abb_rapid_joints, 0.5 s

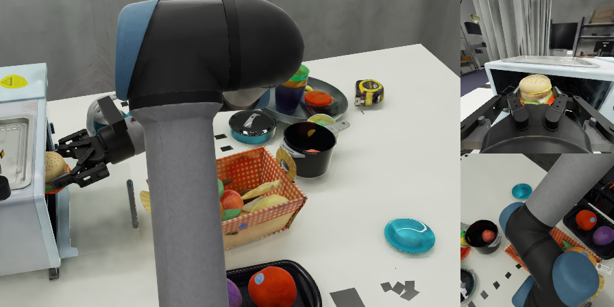R joints -189 -52 92 -71 -21 -152, 585 278 150, -16 97 -17, 99 16 0, 70. Camera -411 234 915, 76 -24 -61, -30 -95 0
MoveAbsJ [-188.9,-51.5,92.4,-70.7,-20.7,-151.6], vmax, fine, tool0;
g_MoveTo 69.6;

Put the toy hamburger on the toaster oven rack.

MoveAbsJ [-186.4,-50.4,92.7,-75.2,-18.5,-148.0], vmax, fine, tool0;
g_MoveTo 30.0;
